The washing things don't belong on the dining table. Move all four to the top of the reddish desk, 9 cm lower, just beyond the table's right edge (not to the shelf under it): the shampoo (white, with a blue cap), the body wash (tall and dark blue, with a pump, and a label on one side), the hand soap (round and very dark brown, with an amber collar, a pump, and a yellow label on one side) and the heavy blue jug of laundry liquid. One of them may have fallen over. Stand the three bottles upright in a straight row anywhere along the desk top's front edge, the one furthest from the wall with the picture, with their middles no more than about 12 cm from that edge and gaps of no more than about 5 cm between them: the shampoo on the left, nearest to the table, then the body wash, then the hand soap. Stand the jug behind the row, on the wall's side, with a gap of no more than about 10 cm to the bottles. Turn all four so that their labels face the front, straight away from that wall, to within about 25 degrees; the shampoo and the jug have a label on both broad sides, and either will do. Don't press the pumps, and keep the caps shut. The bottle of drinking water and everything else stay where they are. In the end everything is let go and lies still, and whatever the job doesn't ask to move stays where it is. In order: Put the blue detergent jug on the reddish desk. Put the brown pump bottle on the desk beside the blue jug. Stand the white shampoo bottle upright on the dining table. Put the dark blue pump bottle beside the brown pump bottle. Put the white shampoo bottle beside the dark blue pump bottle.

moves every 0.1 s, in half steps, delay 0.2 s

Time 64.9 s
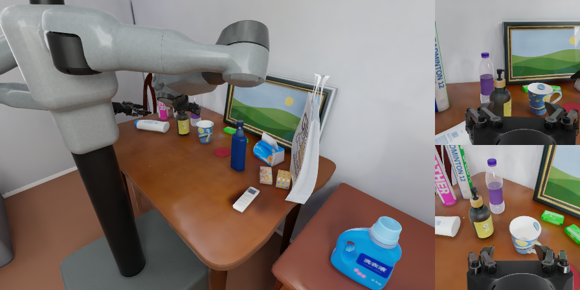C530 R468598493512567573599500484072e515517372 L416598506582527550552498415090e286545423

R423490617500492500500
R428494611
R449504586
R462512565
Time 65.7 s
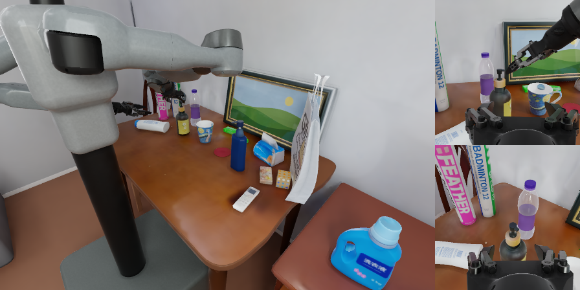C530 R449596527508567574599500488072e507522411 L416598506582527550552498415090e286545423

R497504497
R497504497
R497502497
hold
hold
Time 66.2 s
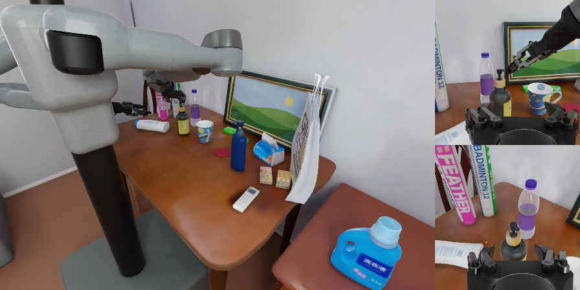C530 R449597527508567574599500489072e507522412 L416598506582527550552498415090e286545423

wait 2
R502516518
R504532537
R508548551
R508558559
R507554555
R505544545
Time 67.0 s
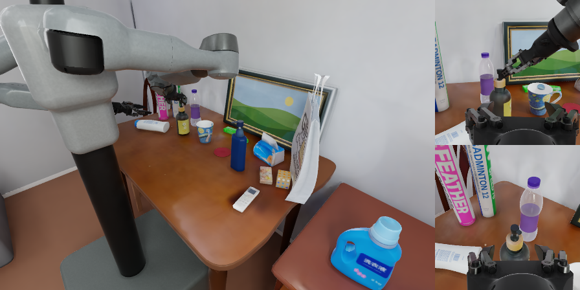C530 R450603535508567574599500489072e504525416 L416598506582527550552498415090e286545423

R501530531499500499460e482534514
R502520521499500499460e487532505
R500510511501502501460
R502504504501500501460
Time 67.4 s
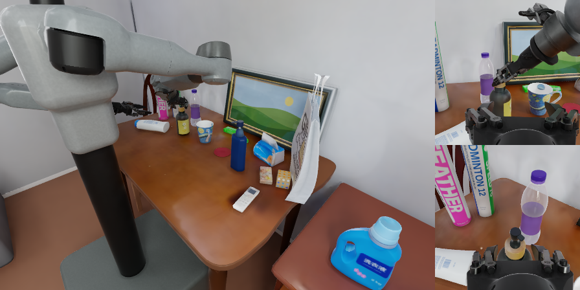C530 R450611542508568573599499490051e500530421 L416598506582527550552498415090e286545423

R500502503500500500465
R501502501500500500465
R501502501500500500465e498516493
Re498520493
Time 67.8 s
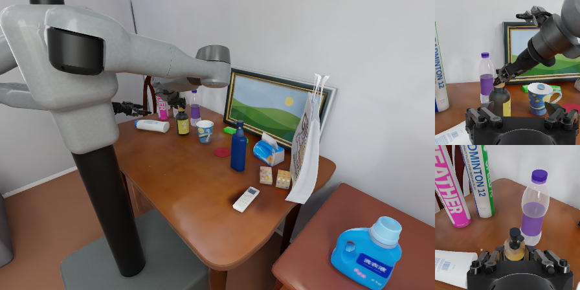C530 R450612544508567573599500489035e499533421 L416598506582527550552498415090e286545423

R503490500
R501478499
R501458501
R503436508
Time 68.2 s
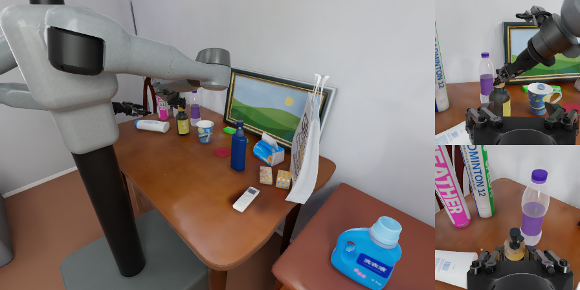C530 R450612544508568573599500489035e499534420 L416598506582527550552498415090e286545423

R505426513
R506428511e507490493
R505452510e504500493
R505472510
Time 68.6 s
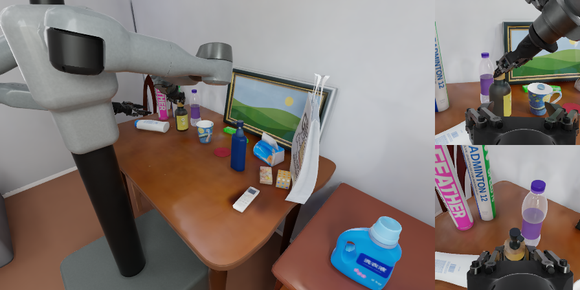C530 R450603543508569572599500490035e501530420 L416598506582527550552498415090e286545423

R504488504
R504490504
R503490506
R502490504
R500494503
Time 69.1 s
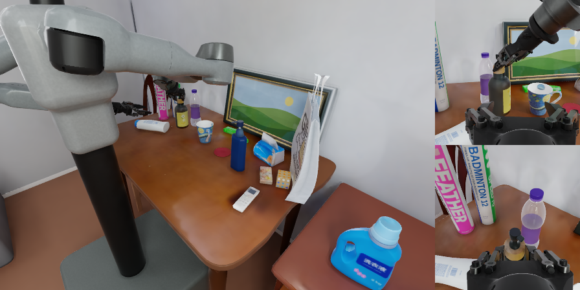C530 R450600543508568573599500490035e501530419 L416598506582527550552498415090e286545423

R501496501
hold
hold
hold
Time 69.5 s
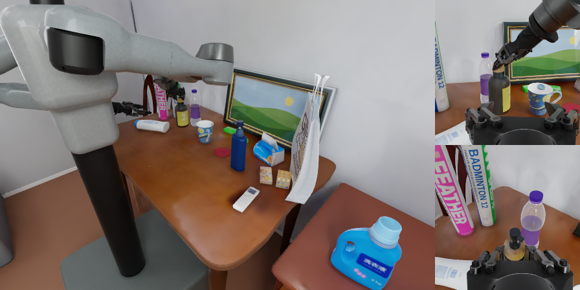C530 R450599544508568573599500489035e502530419 L416598506582527550552498415090e286545423

hold
R497502473500494500490
R496506448500486500490
R504512409499476499490
R516510385499472499490
R535504370497472500490
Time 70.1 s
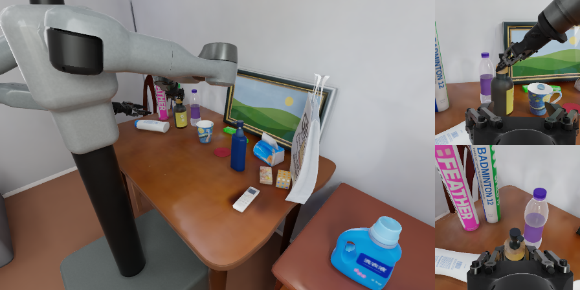C530 R449598537502567574600500498035e505529412 L416598506582527550552498415090e286545423

R546498366497472500490
R561492369499476499490
R568488370499478499490
R572486374499482499490
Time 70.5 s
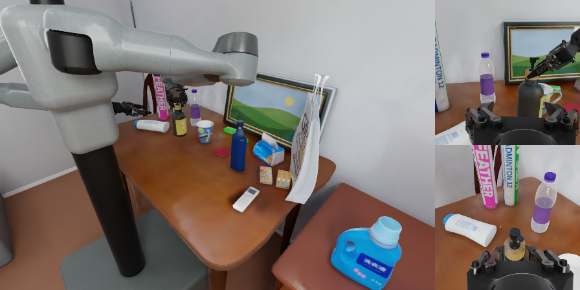C530 R452598512484567572598500521035e514521386 L416598506582527550552498415090e286545423

R577484378500484500490
R580484380500488500490e466456347
R585484383500494500490e454466355
R586484386
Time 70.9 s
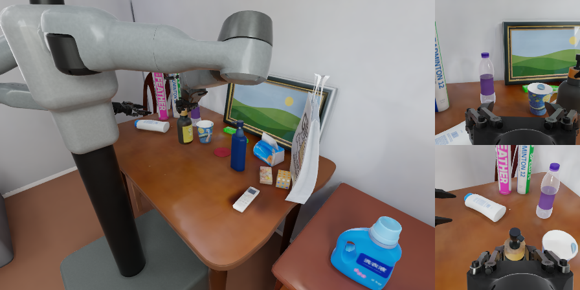C530 R463595488472568568592500538035e513512355 L416598506582527550552498415090e286545423

R586486389500502500490
R584488390
R587490390500508503490
R589492391500514503490
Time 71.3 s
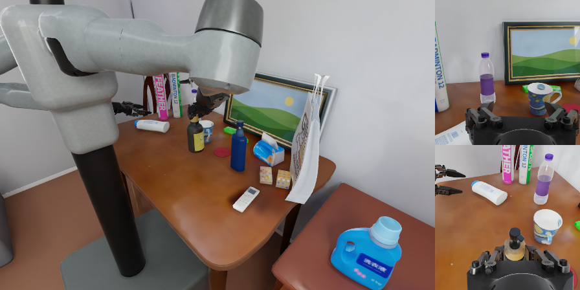C530 R478592465469568566590499543035e501508328 L416598506582527550552498415090e286545423

R586492391501516501490
R584492390501518501490
R584492390501522501490
R581494387503526500490
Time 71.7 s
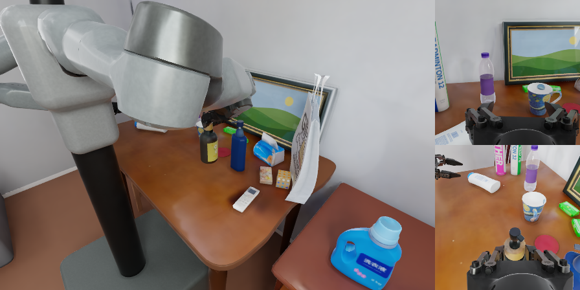C530 R493591442473569567593500538035e484512309 L416598506582527550552498415090e286545423

R576494385504528501490
R571498384503532503490
R573502382500536503490
R571504384501538501490
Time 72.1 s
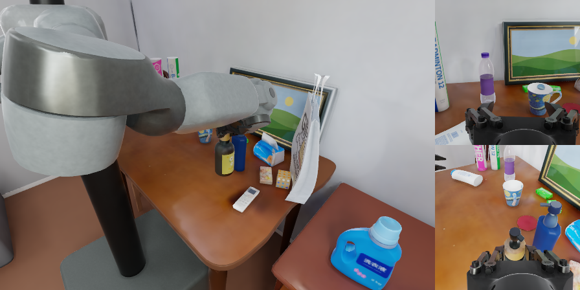C530 R509590420484568572597499522035e465516297 L416598506582527550552498415090e286545423

R571506384501540501490
R574512383501542501490
R577516386501542501490e434520489
R580520392501544501490e449522494
